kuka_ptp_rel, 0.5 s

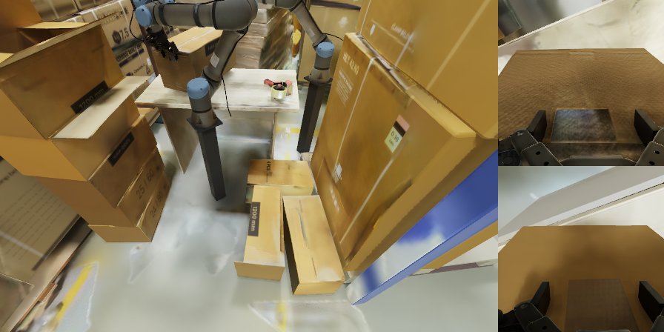R joints -48 -133 -43 -91 107 101, 625 11 262, -16 25 -95, -86 -51 1, 88. L joints -48 -59 -123 -92 73 -79, 335 491 265, 16 -26 -95, 86 51 1, 88. Camera -1054 850 745, 58 -37 -72, -56 -83 -2

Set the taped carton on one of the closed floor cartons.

R: PTP_REL {A1 -4.78, A2 14.91, A3 -18.98, A4 2.10, A5 0.36, A6 -5.78}
L: PTP_REL {A1 -18.53, A2 10.04, A3 -0.69, A4 -3.42, A5 0.06, A6 -20.79}
